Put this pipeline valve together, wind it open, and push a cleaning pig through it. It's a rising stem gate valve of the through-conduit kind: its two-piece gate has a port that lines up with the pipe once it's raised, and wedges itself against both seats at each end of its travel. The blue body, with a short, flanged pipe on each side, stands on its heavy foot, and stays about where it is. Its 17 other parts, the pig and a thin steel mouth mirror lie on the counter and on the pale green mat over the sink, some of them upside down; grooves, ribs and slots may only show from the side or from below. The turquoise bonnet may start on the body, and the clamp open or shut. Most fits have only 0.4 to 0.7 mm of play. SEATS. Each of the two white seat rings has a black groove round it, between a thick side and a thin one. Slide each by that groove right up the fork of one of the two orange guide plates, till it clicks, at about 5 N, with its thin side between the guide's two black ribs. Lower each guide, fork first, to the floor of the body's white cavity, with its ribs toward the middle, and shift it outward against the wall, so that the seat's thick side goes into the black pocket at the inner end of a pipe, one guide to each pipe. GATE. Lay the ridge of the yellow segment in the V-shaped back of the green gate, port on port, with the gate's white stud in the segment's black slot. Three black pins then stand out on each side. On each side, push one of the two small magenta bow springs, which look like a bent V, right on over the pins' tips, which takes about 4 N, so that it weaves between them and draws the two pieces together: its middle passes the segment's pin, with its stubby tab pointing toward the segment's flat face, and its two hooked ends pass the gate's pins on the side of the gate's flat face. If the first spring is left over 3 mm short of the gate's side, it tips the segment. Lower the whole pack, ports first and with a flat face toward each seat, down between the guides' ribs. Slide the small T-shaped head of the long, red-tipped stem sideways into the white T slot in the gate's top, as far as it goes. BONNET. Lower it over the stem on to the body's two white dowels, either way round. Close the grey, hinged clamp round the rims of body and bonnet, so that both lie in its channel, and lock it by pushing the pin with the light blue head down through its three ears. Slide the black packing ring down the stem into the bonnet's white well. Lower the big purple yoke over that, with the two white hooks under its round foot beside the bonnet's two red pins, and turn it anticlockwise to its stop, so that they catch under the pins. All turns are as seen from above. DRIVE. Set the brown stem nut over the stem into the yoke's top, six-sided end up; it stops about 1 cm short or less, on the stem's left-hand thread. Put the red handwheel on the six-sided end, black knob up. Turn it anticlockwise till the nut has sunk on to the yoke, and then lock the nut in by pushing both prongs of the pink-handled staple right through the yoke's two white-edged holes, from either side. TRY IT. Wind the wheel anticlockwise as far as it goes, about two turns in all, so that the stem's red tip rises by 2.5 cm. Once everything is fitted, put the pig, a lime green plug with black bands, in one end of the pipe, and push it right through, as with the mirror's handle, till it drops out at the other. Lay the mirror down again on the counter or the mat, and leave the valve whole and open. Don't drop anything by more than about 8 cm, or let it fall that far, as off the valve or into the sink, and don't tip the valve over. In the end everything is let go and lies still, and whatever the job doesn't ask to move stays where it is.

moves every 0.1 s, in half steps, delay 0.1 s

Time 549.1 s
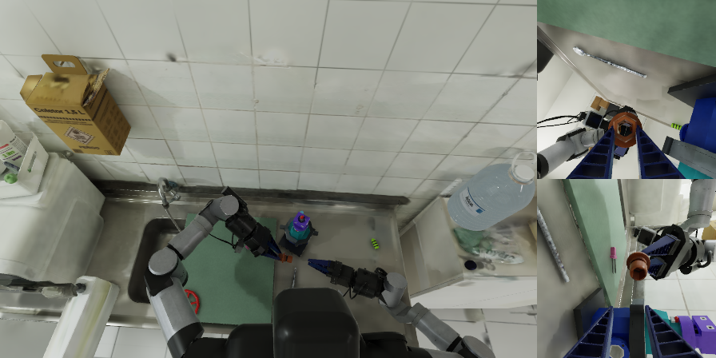C561 R532770314406514531489401511035e628731236 L506768318564562455522541588024e424715296

R528500509497496495500 L502490503509506499490
R527498510497496495500 L502490503511508498490
R526500508497496495500 L501492502511506498490
R525500511497496495500 L501492502509506499490
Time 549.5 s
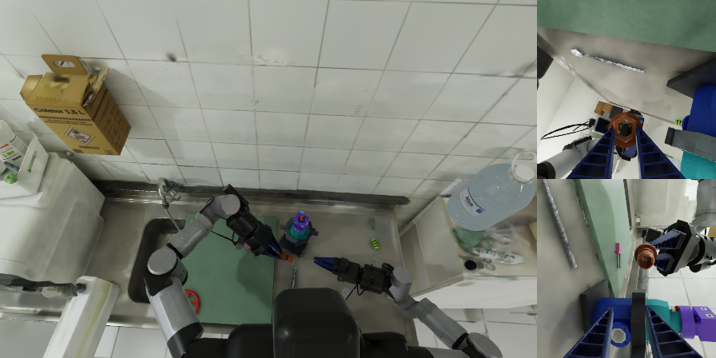C561 R537770315406518528485402513035e630726239 L507766318563565457526535590024e424714297

R525502516496498493500 L502490503509506499490
R526502517498498492500 L504488502511506498490
R524502514498498492500 L504490502511508498490
R525502516496498493500 L502490503511508498490
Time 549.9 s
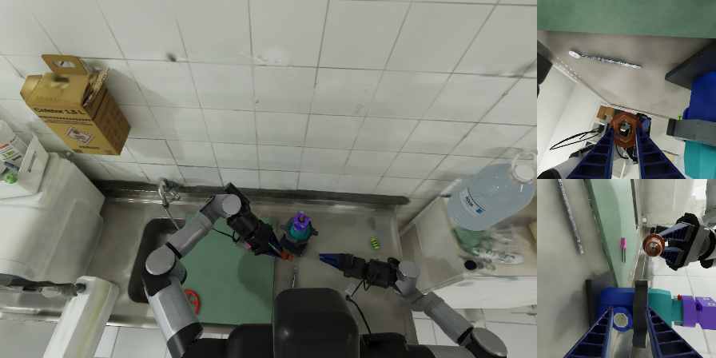C561 R542770318406524526480403515035e631723242 L507764319561567458531528591024e423712297

R524502514496496493500e502492511 L502490503511506498490
R521502513499498494500e501496509 L504492502508506498490
R520502519499500494500 L502492503509506499490
R518502520498500492500 L502490503509506499490
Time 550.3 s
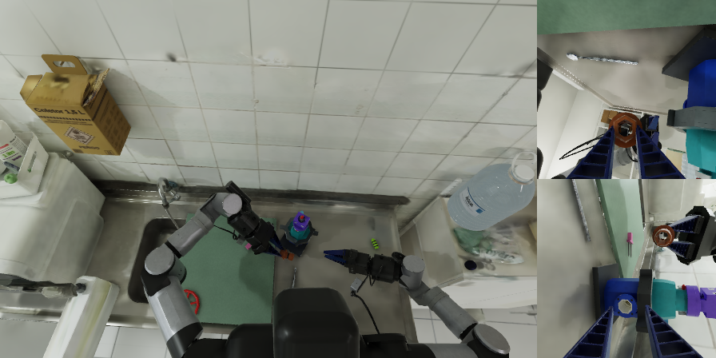C561 R547770321407528524475405517035e632720244 L508763319560569460535522591024e423710297

R519504521498498492500 L504488502511506498490
R521504520498498492500 L503490505511506498490
R522506522498500492500 L502490503509508499490
R519506521498500492500 L502490503509508499490
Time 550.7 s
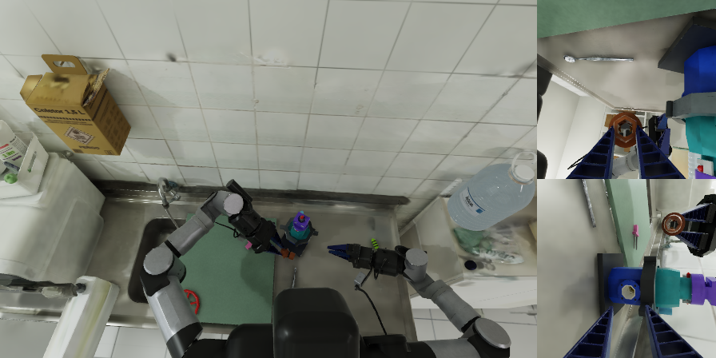C561 R551771326409534523470406518035e632718248 L508760320559571462539516591024e423709297

R517504518498500492500 L505490504509506499490
R516504521498500492500 L504490502509506499490
R514506524498502492500 L502490503511506498490
R513504527499502491500 L503490505511506498490
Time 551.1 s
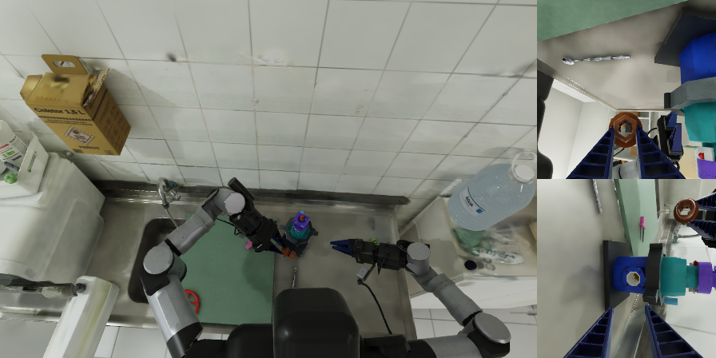C561 R554771330411539523465408520035e632716251 L509758321558573464543510590024e424707298

R512504525499502491500 L503490505509508499490
R513504527498504492500 L502490503509508499490
R513504527497504490500 L504490502511506498490
R512504525499502491500 L504490502509506499490
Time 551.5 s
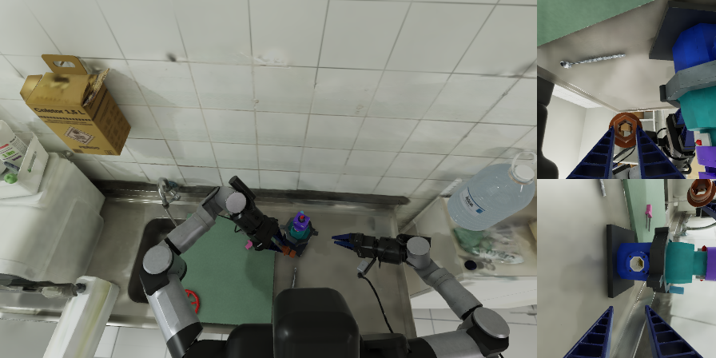C561 R557772335414545525460411522035e631715254 L509756321557575467547504588024e424706298

R508502526499502491500 L503490505509506499490
R504504528498506492500 L503490505511508498490
R501502530499506491500 L504490502511508498490
R500502528499504491500 L502488503511508498490
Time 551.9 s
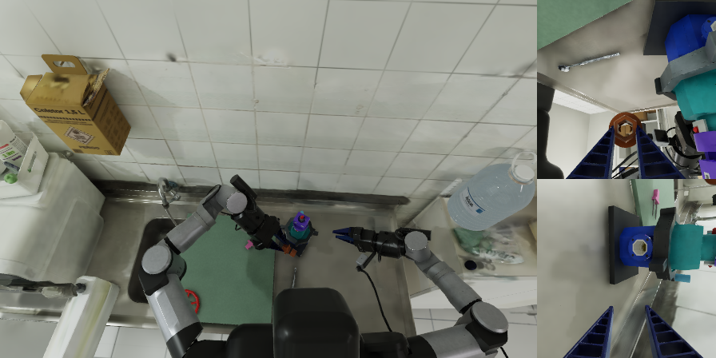C561 R558773341418550527456414524035e631713258 L510754322556577469551497586024e424704298

R501500530499504491500 L503488505511508498490
R504502530499506491500 L503488505509506499490
R501502522500504493500 L502492503507506500490
R496500521500506493500 L502490503512508500490
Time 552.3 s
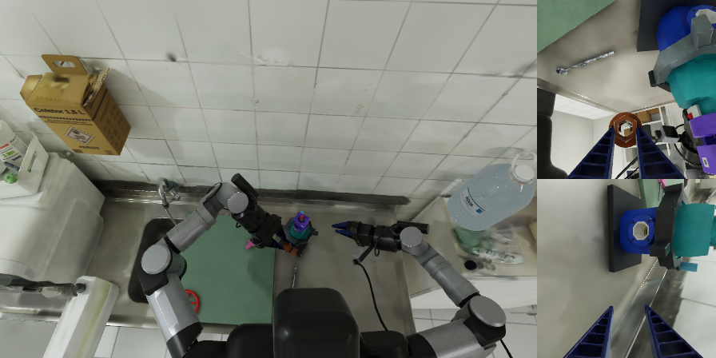C561 R558773346422554530452416526035e630711261 L510752323556578471555492583024e425703299

R491500524500508493500 L505486504513510499490
R486498524500506493500 L506482506515512498490e506498503
R487498526500506493500 L504482507516512500490
R490498515501504495500 L505490501509508499490
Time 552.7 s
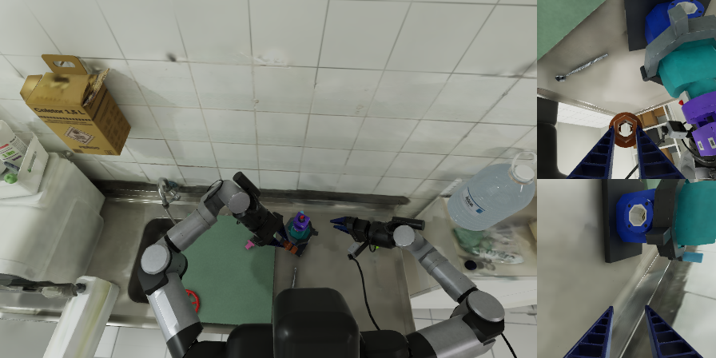C561 R556772352427558535449419529035e629710264 L511749325554581476561483578024e425701299

R495500503 L505486504513510499490
L507480508520516498490
L509476508520516498490
L508478509521516500490
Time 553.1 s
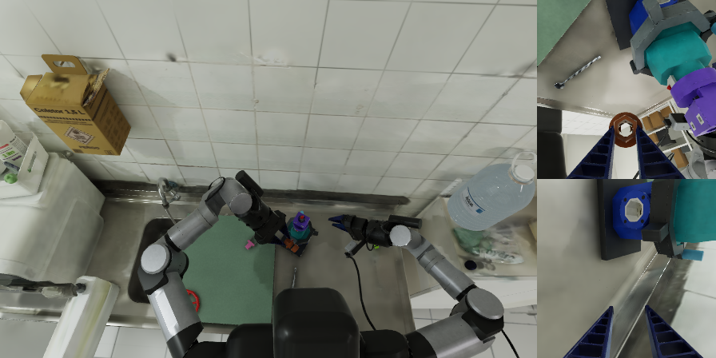C561 R555772352427559535449419529035e629709265 L512745326553582480567474570024e426699299

L508476507522518499490
L508478507518516499490
L507478508519516501490
L509476511522518499490
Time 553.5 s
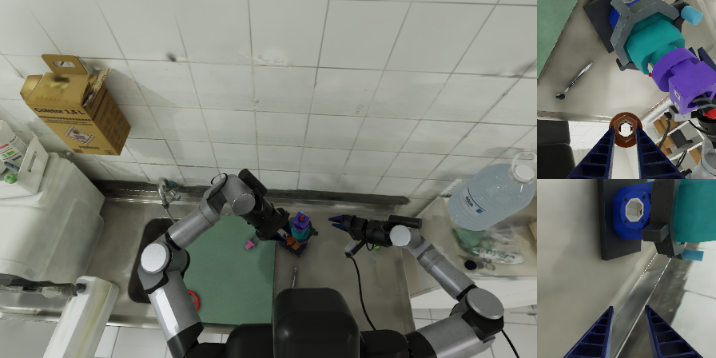C561 R555772352427559535448419529035e629709265 L513741328551585486574464557023e427696300

L509478508520514498490
L508482507519514501490
L508478509523520500490
L509480508519516501490
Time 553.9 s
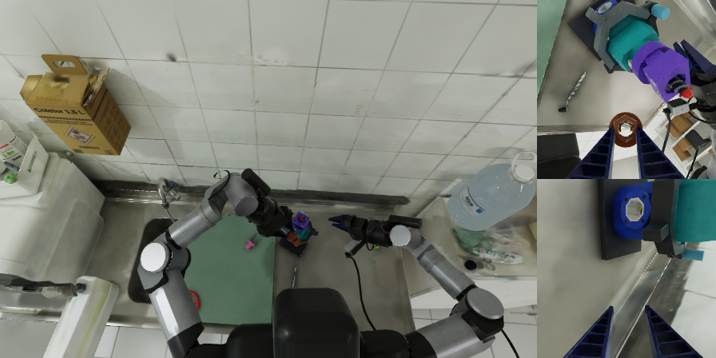C561 R556772352427559535448419529035e629709265 L515736330551586493580456541023e429694300

L509480508519516501490
L509478508523520500490
L508482507518514499490
L508484507519516501490
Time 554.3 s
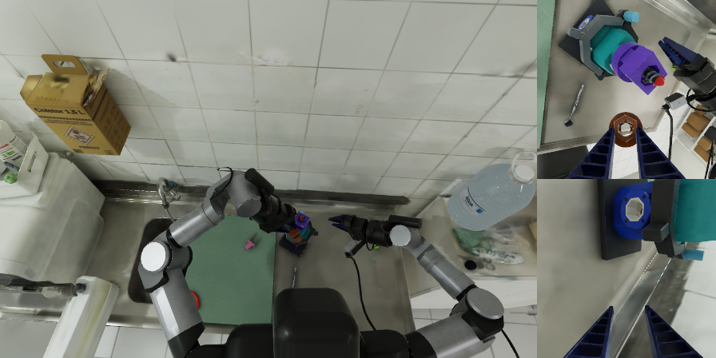C561 R556772352427559535448419529035e629709265 L516732331550586499584451526023e430691300

L507480512526520501490
L508482507519514501490
L508484507519516501490e509502504
L508480514526522501490e509500504
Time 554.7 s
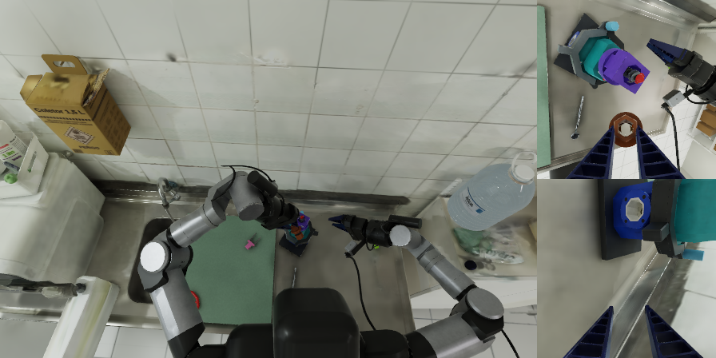C561 R556772352427559535448419529035e629709265 L517728334550586507586450507023e431689300

L513480511526524501490
L511480512527524503490
L510488506517514502490
L508488507517514502490
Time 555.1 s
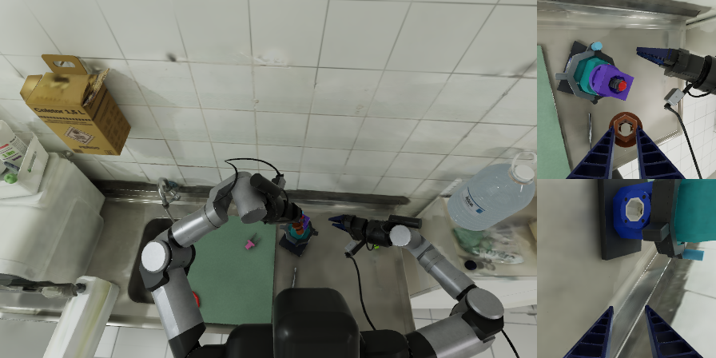C561 R556772352427559535448419529035e629709265 L519725336551585514586451486023e432689301

L508488509524520502490
L507490505517514502490
L506492506517512502490
L506490510523518503490
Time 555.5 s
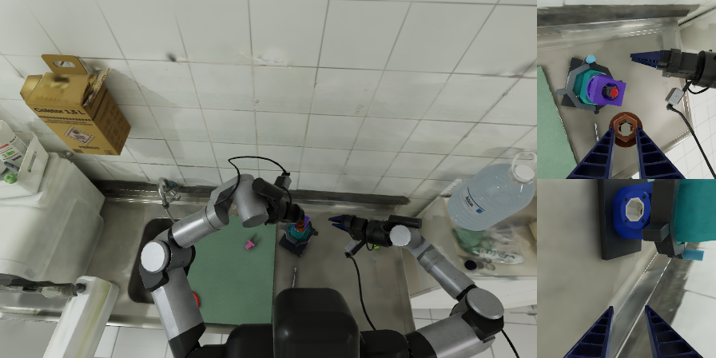C561 R556772352427559535448419529035e629709265 L521723338551583520584456470023e432688300

L504490507518514503490
L505492509518514503490
L506492510521518504490
L507494508517514502490
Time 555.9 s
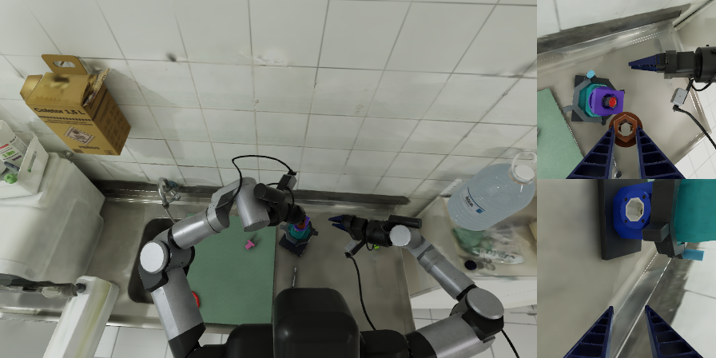C561 R556772352427559535448419529035e629709265 L522721339552582526581463453023e431687300

L507496508518514503490
L505498509521518504490
L504500507518514503490
L503504505515512503490
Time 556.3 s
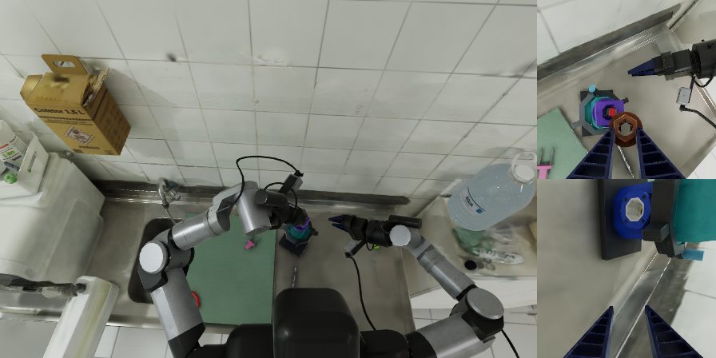C561 R556772352427559535448419529035e629709265 L523720341553579531576472441023e431688300

L503504505516514504490e498514501
L502504508516514504490
L505502501511510503490
L504504502511510503490
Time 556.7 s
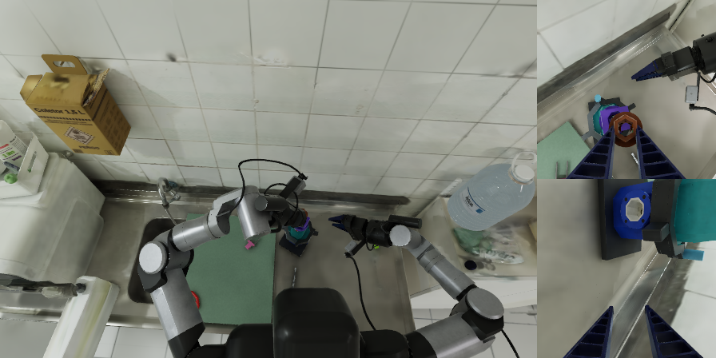C561 R556772352427559535448419529035e629709265 L524720342554577535571481432023e430689300

L505506504515512503490
L503508505516512504490
L502508503512512505490
L502506503511510503490
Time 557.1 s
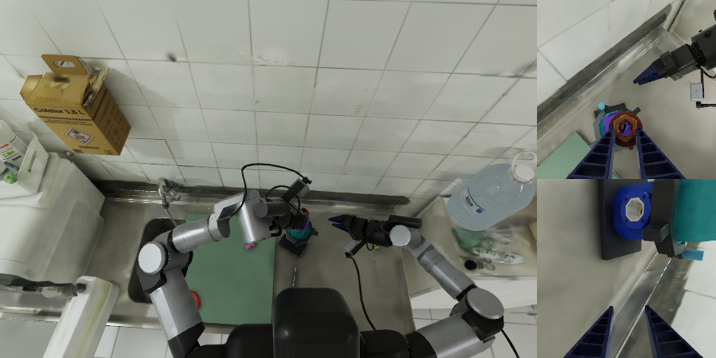C561 R556772352427559535448419529035e629709265 L525721343556574537564490424023e429690300

L501508506514510504490
L502510503514510504490
L502510503514510504490
L499508503509508504490
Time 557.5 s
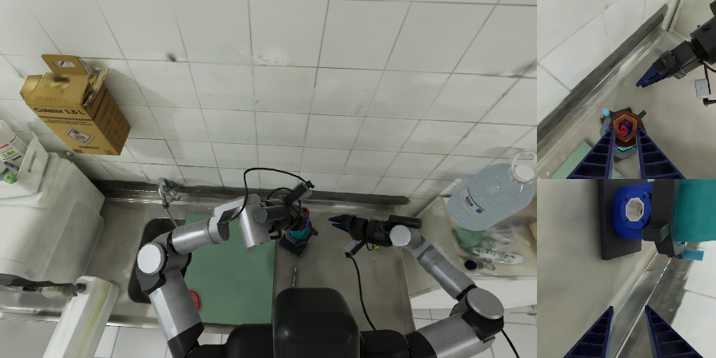C561 R556772352427559535448419529035e629709265 L526722344557571541559499419023e428691300

L498506501
hold
hold
hold
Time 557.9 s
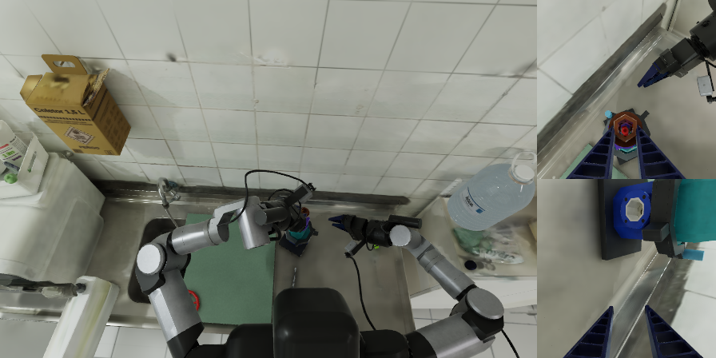C561 R556772352427559535448419529035e629709265 L525722344557571541557501418023e428692300

hold
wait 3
L501502502500498500490
L500506500
L501508497500496500490
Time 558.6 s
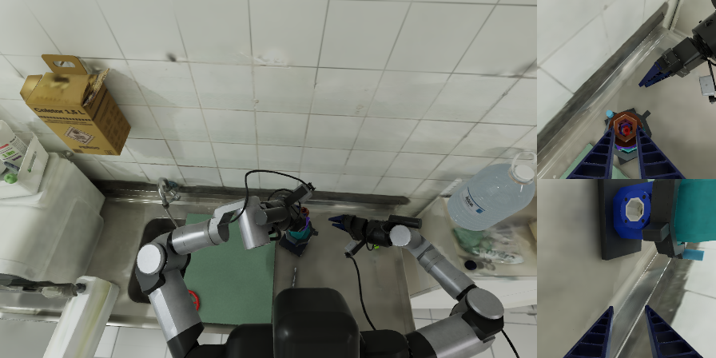C561 R556772352427559535448419529035e629709265 L525723344557571541558501419023e428692300

L502508499
L500506500
L502506499500486500490
L502506499500472500490
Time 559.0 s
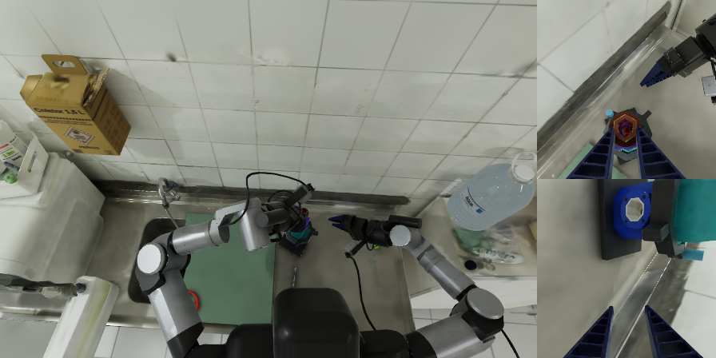C561 R556772352427559535448419529035e629709265 L524724345554571545564500423023e428692300

L507502492501484502490
L503500494
hold
hold
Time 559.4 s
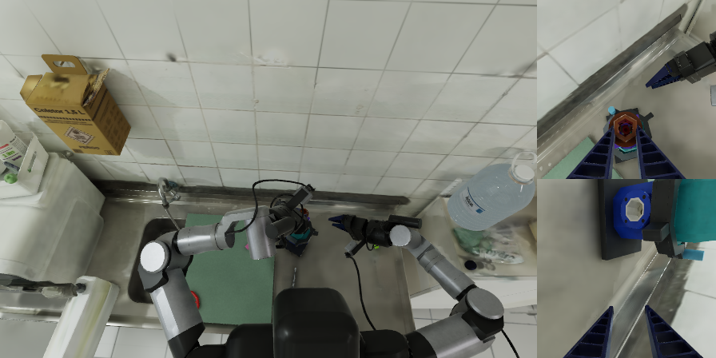C561 R556772352427559535448419529035e629709265 L525725344550571549569501428023e431690300

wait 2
L500502500500486500490
L500506500500474500490
L504504495501486502490
L503504498501486502490
L501504502500474500490
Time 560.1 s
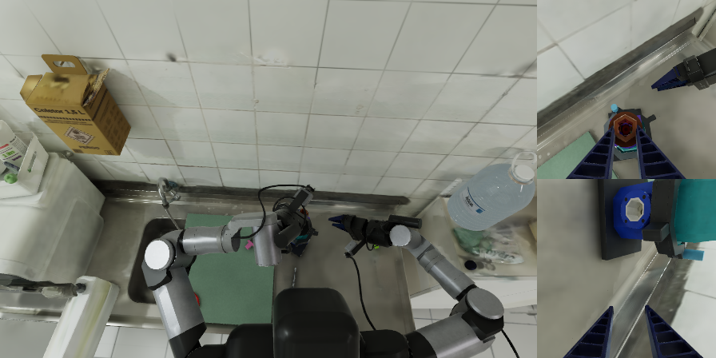C561 R556772352427559535448419529035e629709265 L524726345542571556580501440023e435689302

L504506495500472500490
L502508496500472500490
L502510496501478502490
L502508499501482502490
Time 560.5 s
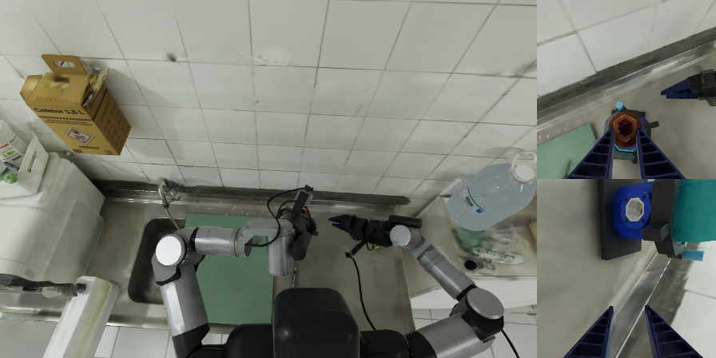C561 R556772352427559535448419529035e629709265 L525727344530571564590501457023e441687303

L500504500500488500490
L502504499500492500490
L501506502500494500490
L503506501500496500490
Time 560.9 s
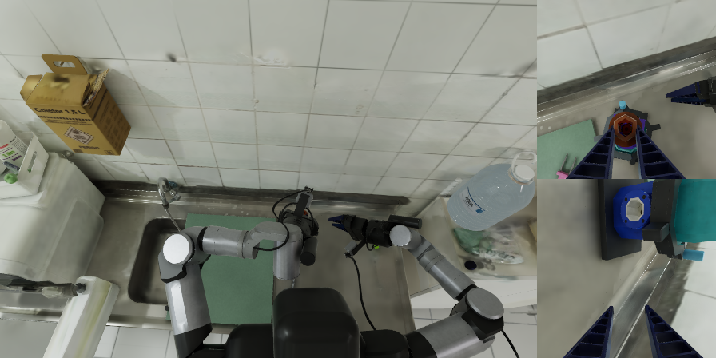C561 R556772352427559535448419529035e629709265 L525728344525571566593501463023e444686303

Le503486498
Le502486496
hold
hold
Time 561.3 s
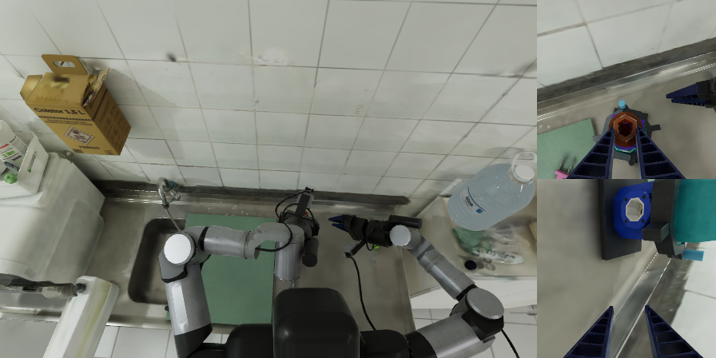C561 R556772352427559535448419529035e629709265 L525729344524571566593501464023e445685303

hold
L500502500
L499506498
L499508498
L499510498
L500508500
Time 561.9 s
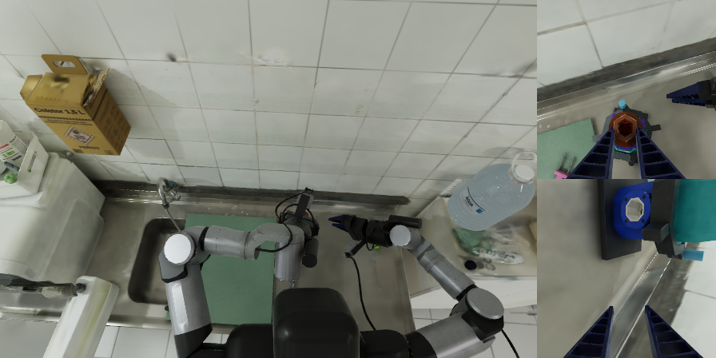C561 R556772352427559535448419529035e629709265 L525729344524571566594501465023e445685303

L500508500e499490498
L499510498e498488497
L499508498
L501508497
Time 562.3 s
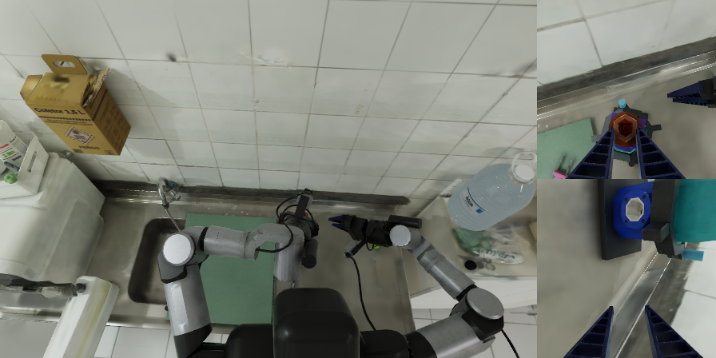C561 R556772352427559535448419529035e629709265 L525731344524571566594501465023e444684303

L502504499
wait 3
L500504500
L500508500
L499510498
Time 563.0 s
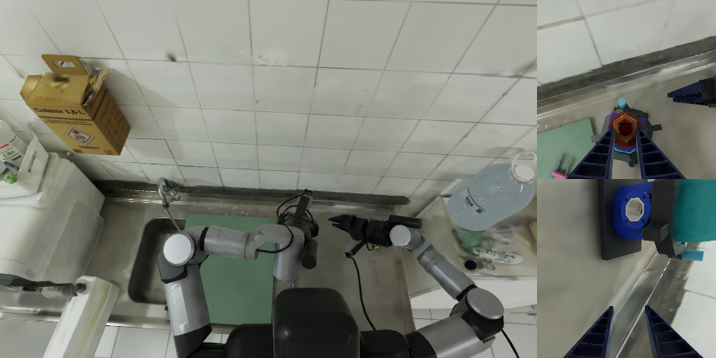C561 R556772352427559535448419529035e629709265 L525732344524571566594501465023e444685303

L501508497
L502508499
L500508500
L499506498
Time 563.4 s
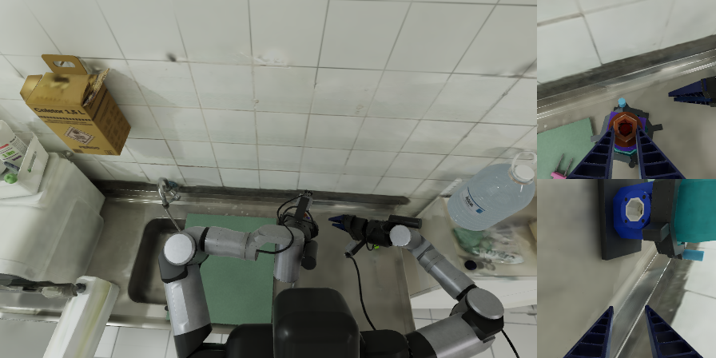C561 R556772352427559535448419529035e629709265 L525733344524571566594501465023e444685303

L499506498
L500508500
L499510498
L499508498
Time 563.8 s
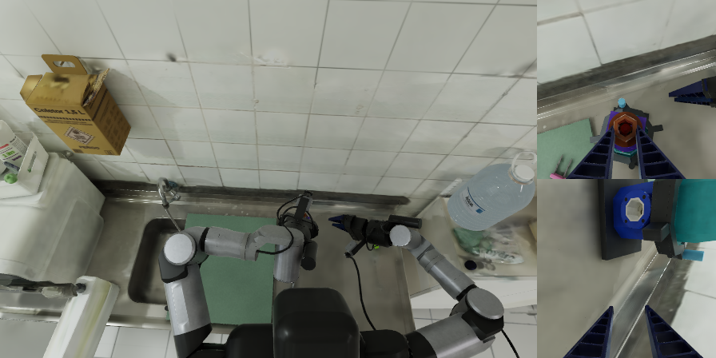C561 R556772352427559535448419529035e629709265 L525734344525570567594501465023e444686303

L498508497
L498508497
L498508497
L498508497
L498508497
L499508498
L499508498
L498508497
L498508497
L498508497
L498508497
L499508498
L499504498
L499500498
L499500498498500501514
L501500497498500501508
